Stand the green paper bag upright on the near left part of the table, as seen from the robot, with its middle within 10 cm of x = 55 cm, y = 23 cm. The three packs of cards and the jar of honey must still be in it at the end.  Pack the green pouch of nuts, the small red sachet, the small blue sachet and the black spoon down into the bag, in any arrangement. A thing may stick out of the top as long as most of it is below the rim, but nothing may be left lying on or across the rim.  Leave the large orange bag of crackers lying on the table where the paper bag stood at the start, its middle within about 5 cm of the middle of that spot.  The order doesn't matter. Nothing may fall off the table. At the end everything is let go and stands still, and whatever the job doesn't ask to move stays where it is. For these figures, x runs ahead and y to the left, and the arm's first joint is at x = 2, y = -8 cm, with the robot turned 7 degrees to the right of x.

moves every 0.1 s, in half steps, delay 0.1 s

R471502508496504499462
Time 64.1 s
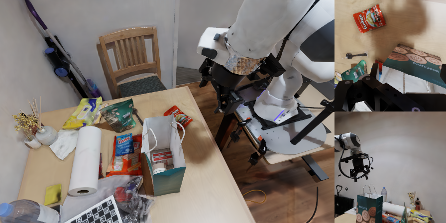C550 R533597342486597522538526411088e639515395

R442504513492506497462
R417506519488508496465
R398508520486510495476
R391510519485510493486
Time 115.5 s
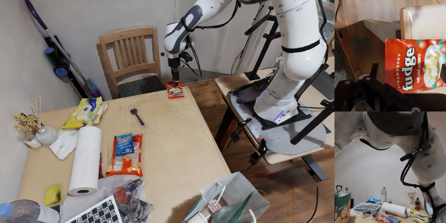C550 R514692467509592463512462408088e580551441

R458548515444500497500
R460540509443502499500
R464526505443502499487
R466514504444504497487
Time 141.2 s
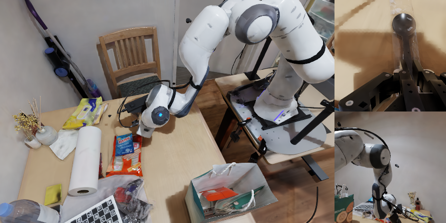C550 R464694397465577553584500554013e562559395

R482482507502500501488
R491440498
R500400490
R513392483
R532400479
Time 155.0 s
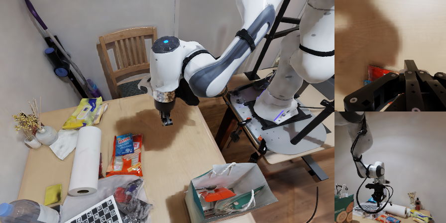C550 R496647354497600501525502403000e595525392

R418548472495508506500
R415550469495508506500
R407552466497508508500
R424544471497506508500
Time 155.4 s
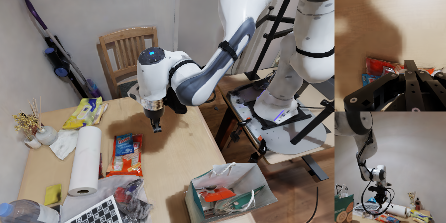C550 R487653350497600501523501403000e586531391

R422546470498506506500
R418548469498508506500
R409552467497508508500
R422546473496508505500
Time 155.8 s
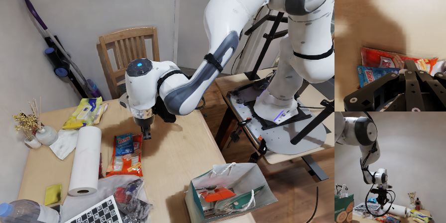C550 R478658347495600500521501402000e578538389

R422550473496508505500
R418550472498508503500
R415550472499508504500
R430544476500506503500
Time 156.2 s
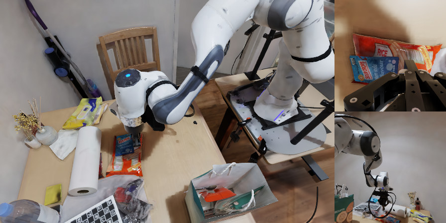C550 R467665342493600499519500402000e570548386

R436542478500506503500
R442536483499506502500
R447530487499508502500
R453526489500506500500
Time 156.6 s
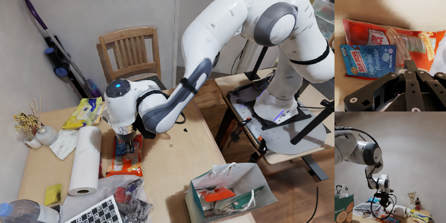C550 R460671339493600499518500402000e565557383

R461522492500506500500
R465520493
R469518494
R472516496
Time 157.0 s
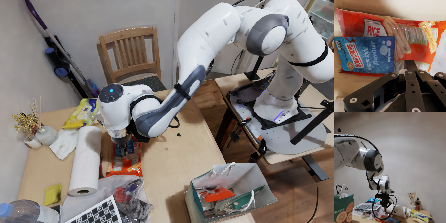C550 R456673337493600499517500401000e562562382

R474516498
R476516499500506503500
R480514500
R486510502
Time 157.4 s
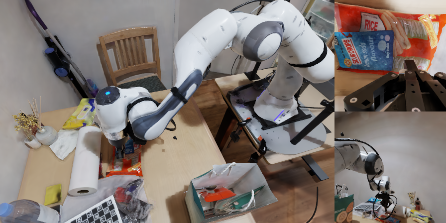C550 R453675336492600499516500401000e561566381

R490508503
R492506504
R492504507
R492504507
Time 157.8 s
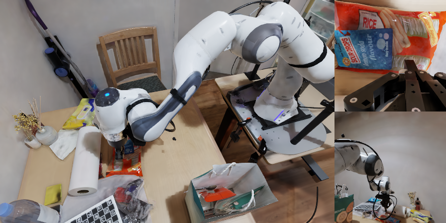C550 R453675336492600499516500401000e561567381

R495504506
R498504503
hold
hold
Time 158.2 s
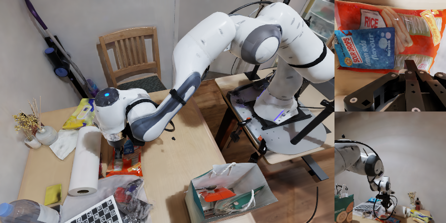C550 R452675337492600499514500401000e560568381

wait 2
R494528498
R488558496
R488562496
R488564496
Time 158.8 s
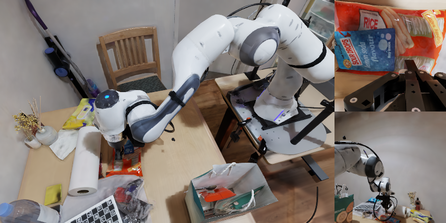C550 R452680337493600500514501401000e560571380

R486558495
R485548493
R485542493
R485540493
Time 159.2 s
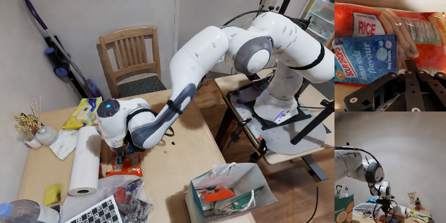C550 R452688337494600500514501401000e558577379

R486538495
R503530500
R521528506
R551526516
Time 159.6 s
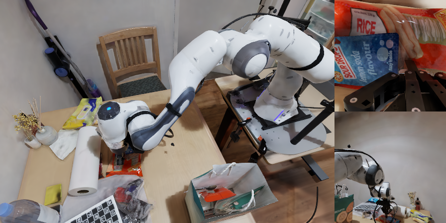C550 R451690337493600500514501401000e558578379

R579524529
R593518534
R615514544
R629512552501500493500
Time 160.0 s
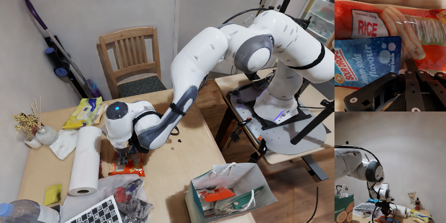C550 R454692338489599499514500401000e559573381

R622510552501500493500
R630510555501500493500
R633510557
R622508552
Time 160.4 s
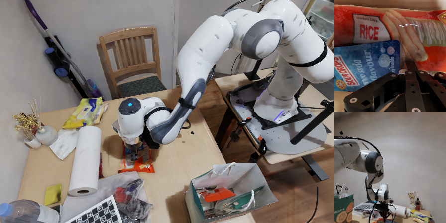C550 R465692343490600499514500401000e562563383

R628508544
R635508534
R624508526
R623508502
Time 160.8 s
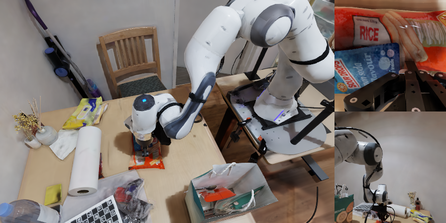C550 R478692347491600499514500401000e566554385

R620508476
R606508468
R596506448
R587506436
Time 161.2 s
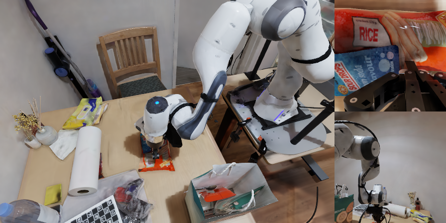C550 R487692343492600499514500401000e569550383

R573506442
R567506436
R566506432
R560506443
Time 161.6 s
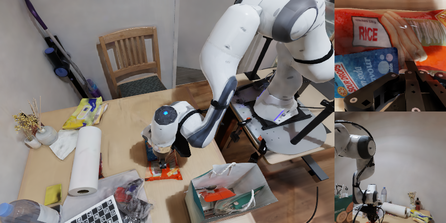C550 R495692332492600500514501401000e572549378

R549502462
R537498485
R523466500
R514436505
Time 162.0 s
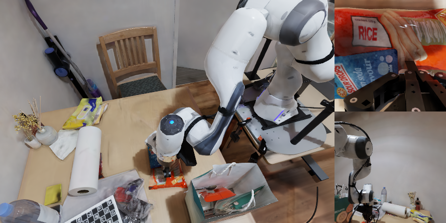C550 R498692326492600499514500401000e573548375

R506434535484500498535
R504440564471502492535
R509458570472500491532
R505470585463498492522
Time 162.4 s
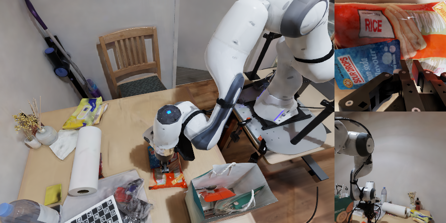C550 R496686329493600493512494401018e574545380

R505478582458498493513
R509480557462498496500
R503482561460498497500
R498484562457498497500
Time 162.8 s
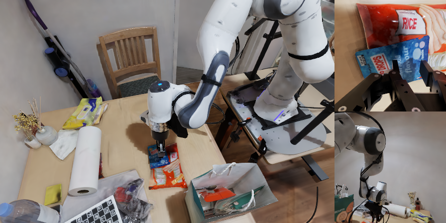C550 R494684342499597477510477403036e572544397

R501486544464498497500
R495488555461500495500
R495486559458498493500
R498484542464498495500
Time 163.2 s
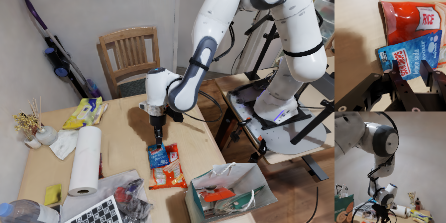C550 R492683352501592460508460408036e571547414

R490486548458498495500
R488490544455498493500
R488490529461498495500
R487500520456498498500
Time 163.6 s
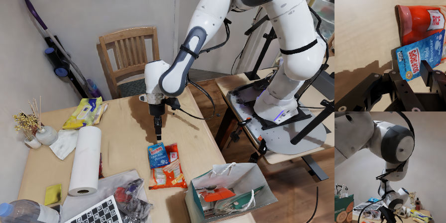C550 R491683363506582444504443418036e571554430

R488506509452498500500
R491504498459498501500
R490506497460500502500
R489504494463500502500
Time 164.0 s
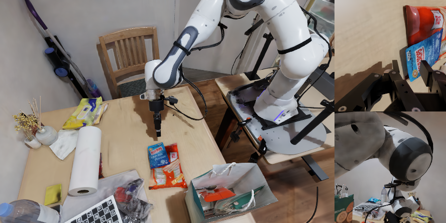C550 R491686366507573432503431427036e571562440

R491500493465500503500
R489498494469500504500
R488492496474500505500
R489490494481500505500
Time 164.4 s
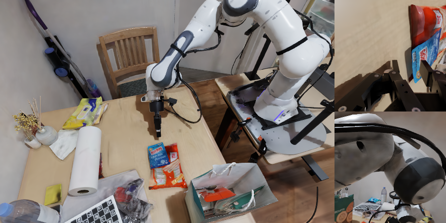C550 R491691367508562422502422438036e571572447

R491490493486500505500
R492494491491498505500
R495494491494498505500
R496494492495498506500
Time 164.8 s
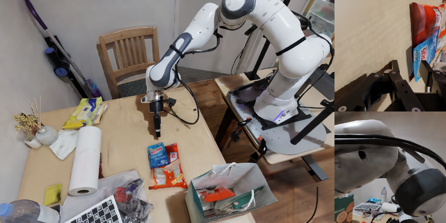C550 R490691367508559419502419441036e571575448

R496494492496500505500
R496494492496500505500
R496494492496500505500
R496494492496500505500
R496494495
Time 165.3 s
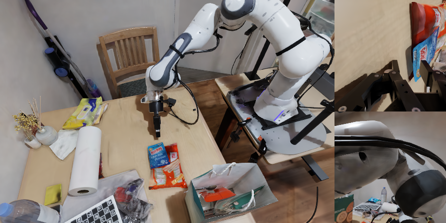C550 R490691367508558419502419442036e571576448

R495494496
R496496499
R497496500
R497496500
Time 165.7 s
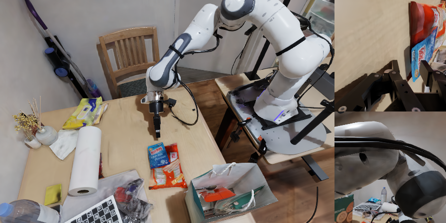C550 R490691366508557418504418443036e571576448

R497498500
R498498503
hold
hold
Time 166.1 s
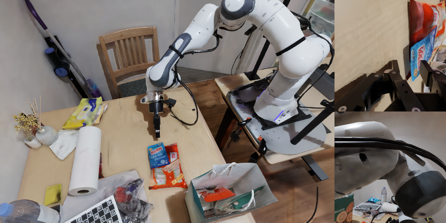C550 R490690366507557418504418443036e571576448

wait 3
R505498491
R505498481
R506500469
R508500463
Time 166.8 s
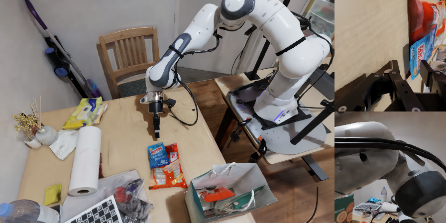C550 R489690365507557418504418443036e571576448

R511502460
R512502461
R511500463
R511500463
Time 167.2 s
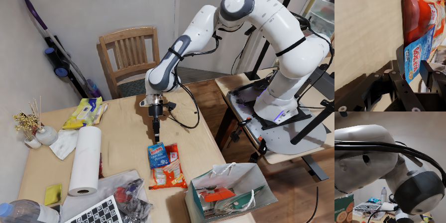C550 R489690359507557418505418443036e569576446

R510504470
R510506475
R510508480
R509510485
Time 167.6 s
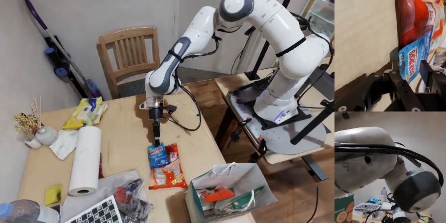C550 R490690355507558419506418443036e568576444

R508504486501502496465
R507498488498502496465
R507486488498502496469
R507474488498504496479
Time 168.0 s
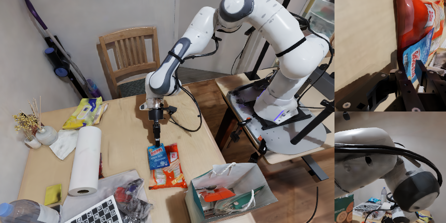C550 R490690354507558419506418443012e568575444

R509448482502504497489
R510428480506502495492
R516418477525502497493
R521418473542502497494
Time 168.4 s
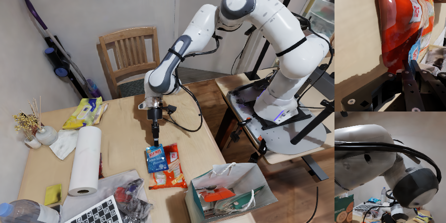C550 R488682350506558419506418443006e569570441

R525422471556502500495
R527426468563500501500
R533430483567500502500
R539436502570500501497
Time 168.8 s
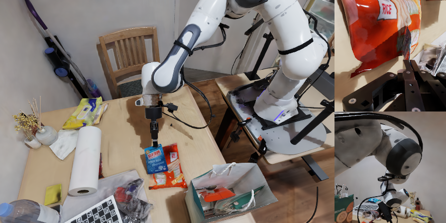C550 R489670342506574433507433426004e572553428

R542438520570502504497
R547440531570504504497
R551438535568504504497
R554438534567504502497
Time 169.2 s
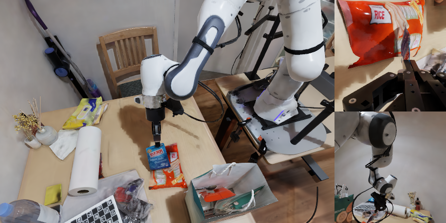C550 R493660340502591459509459409004e580537410

R547458534548504500497
R536478535532504497497
R526500538519504495497
R519514540512502494497
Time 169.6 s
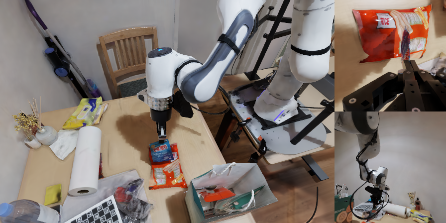C550 R497652340499597475509476403004e588529400

R517520533509502492497
R518518526508502493497
R513512515506500495497
R509506507
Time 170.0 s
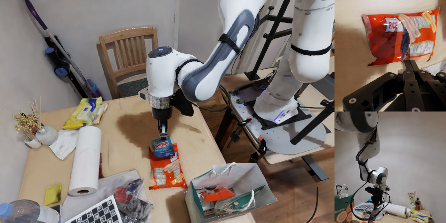C550 R498654343501598478508478403004e588528400

R503502502
hold
hold
hold
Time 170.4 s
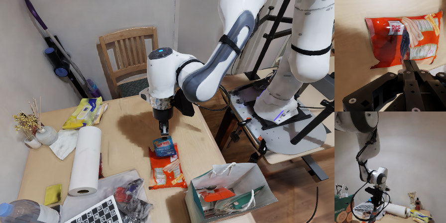C550 R499655344502598480508480402003e589528400

hold
R506450502503500500497
R514402505504498501497
R518356506507498501497
R524328506508498503497
R529320505508496503497
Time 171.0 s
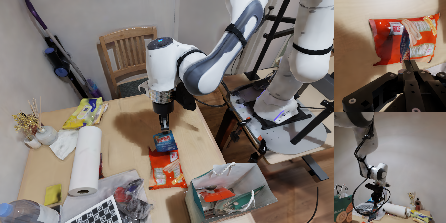C550 R500641346503599484508484402003e597524398

R532324505508494503497
R537330498508492503497
R539334489506492502497
R547346468506490502497
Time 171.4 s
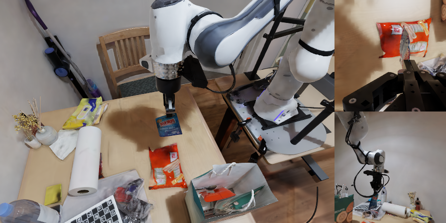C550 R505616347501600491508491401003e612518393

R554354446506490502497
R558386429503490502497
R557414417502492501497
R553436415
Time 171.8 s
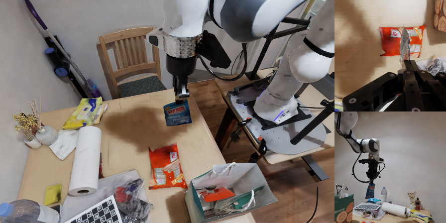C550 R512599342500600497512497401003e622516389

R537458433
R536466431497498498497
R539470427497498498497
R546470414498496499497
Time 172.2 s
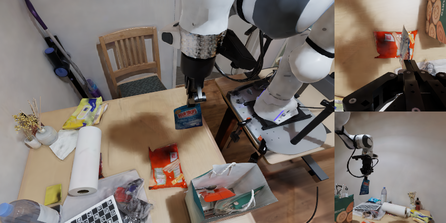C550 R519593333500600500513500401003e626516387

R538472425
R540474425
R540474425497494500497
R545476419498494499497
